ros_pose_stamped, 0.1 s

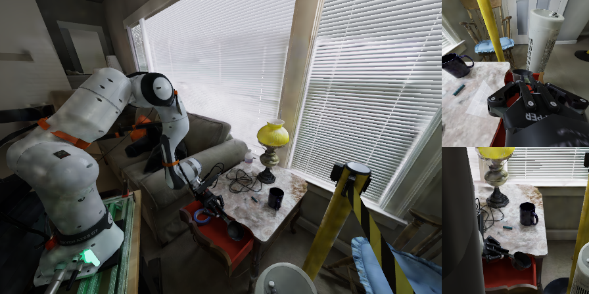R 472 26 93, 45 -76 -48, -89 -44 -13, 20. Camera 254 -460 744, 35 82 -45, 92 -39 0
pose: {position: {x: 0.4724, y: 0.0257, z: 0.0934}, orientation: {x: 0.713, y: -0.480, z: 0.461, w: 0.221}}
gripper: {position: 0.0204}

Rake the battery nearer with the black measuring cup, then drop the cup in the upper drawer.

pose: {position: {x: 0.4728, y: 0.0284, z: 0.0511}, orientation: {x: 0.723, y: -0.467, z: 0.442, w: 0.254}}
gripper: {position: 0.0000}
